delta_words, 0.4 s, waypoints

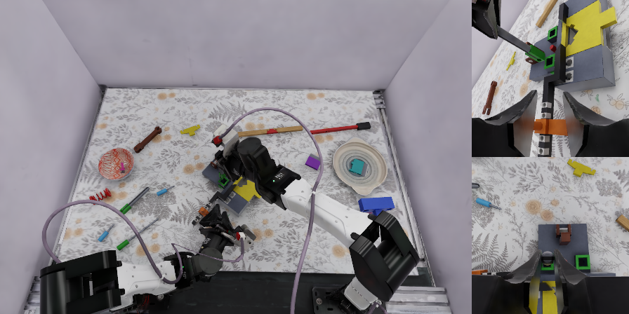R -47 744 365, -68 47 56, 64 1 77, 14. L -46 801 233, 37 18 91, 62 68 -39, 31. Camera 909, 0 89 46, 100 0 0

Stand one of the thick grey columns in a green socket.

R left 1 down 15 near 5 tipnear 1 ccw 1 tipright 2 close 14 L left 7 down 5 near 1 tipaway 1 ccw 2 tipleft 2 open 1
